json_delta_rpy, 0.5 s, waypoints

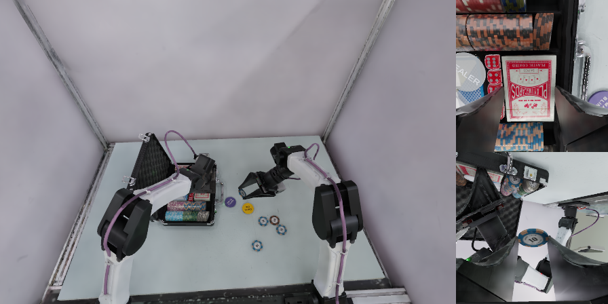R 350 -100 150, -11 70 -71, -94 -31 -16, 39. L 439 66 45, 58 -3 -82, -5 -100 0, 65. Camera -79 -14 869, 66 -3 -75, -5 -100 0

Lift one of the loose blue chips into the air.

{"right": {"grip": 0.33}, "left": {"position": {"x": -0.9, "y": 0.3, "z": 9.6}, "rotation": {"roll": 0.0, "pitch": 0.5, "yaw": 0.0}, "grip": 0.95}}
